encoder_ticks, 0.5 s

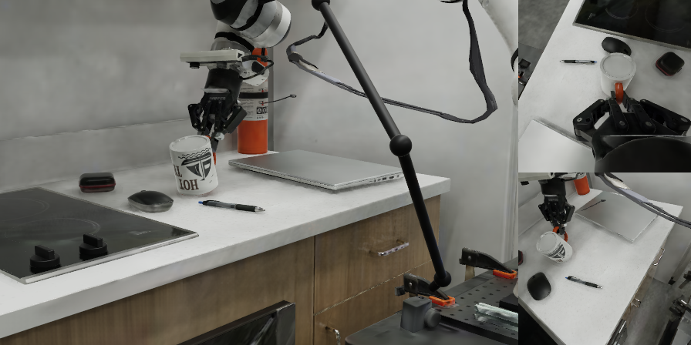R joints -7 40 13 -77 21 105 68, 682 151 92, -18 48 -86, 95 32 -2, 17. Camera -412 1067 316, 70 -68 -20, -70 -72 0
1970,2502,2201,1176,2291,3245,2818,17

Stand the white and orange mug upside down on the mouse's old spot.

1902,2616,2248,1284,2375,3153,2751,0
